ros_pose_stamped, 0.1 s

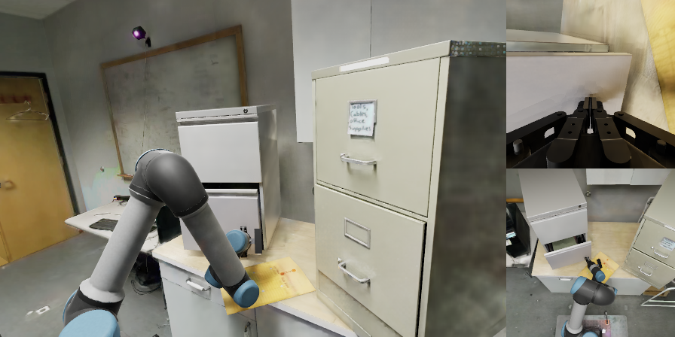R 653 46 116, 76 43 -49, -43 -24 -87, 1. Camera -190 -596 690, 80 55 -23, 55 -83 -8
pose: {position: {x: 0.6529, y: 0.0464, z: 0.1159}, orientation: {x: -0.745, y: 0.436, z: -0.256, w: 0.436}}
gripper: {position: 0.0014}

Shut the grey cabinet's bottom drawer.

pose: {position: {x: 0.6774, y: 0.0534, z: 0.1141}, orientation: {x: -0.743, y: 0.449, z: -0.256, w: 0.425}}
gripper: {position: 0.0003}
